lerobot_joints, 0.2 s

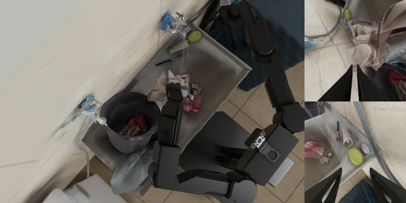R joints -86 34 105 0 -58 85 -6, 608 -426 319, 44 58 -69, 79 -61 0, 68. L joints 109 -28 -90 85 40 -54 -30, 528 31 502, 49 -46 -74, -57 47 -67, 10. Camera 414 296 1615, 12 -13 -99, -75 -66 -1
{"right_j1.pos": -86.1, "right_j2.pos": 34.5, "right_j3.pos": 105.2, "right_j4.pos": -0.4, "right_j5.pos": -58.2, "right_j6.pos": 85.4, "right_j7.pos": -5.8, "right_grip.pos": 68, "left_j1.pos": 108.9, "left_j2.pos": -28.2, "left_j3.pos": -90.5, "left_j4.pos": 84.8, "left_j5.pos": 40.0, "left_j6.pos": -54.0, "left_j7.pos": -30.4, "left_grip.pos": 10}

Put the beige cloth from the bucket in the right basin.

{"right_j1.pos": -86.1, "right_j2.pos": 34.5, "right_j3.pos": 105.2, "right_j4.pos": -0.4, "right_j5.pos": -58.2, "right_j6.pos": 85.4, "right_j7.pos": -5.8, "right_grip.pos": 70, "left_j1.pos": 107.8, "left_j2.pos": -24.5, "left_j3.pos": -89.5, "left_j4.pos": 85.9, "left_j5.pos": 41.9, "left_j6.pos": -51.2, "left_j7.pos": -31.4, "left_grip.pos": 0}
